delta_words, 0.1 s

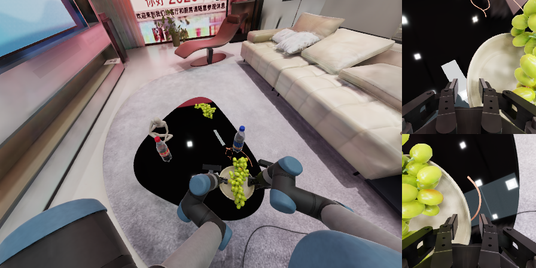R 236 748 243, -24 97 7, 93 25 -25, 33. L 50 747 284, 33 86 39, 94 -25 -25, 33. Camera 781, -6 76 65, 100 8 0

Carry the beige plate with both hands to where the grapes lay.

R left 1 down 5 near 2 tipaway 0 close 14 L right 3 down 2 away 4 tipaway 0 close 14
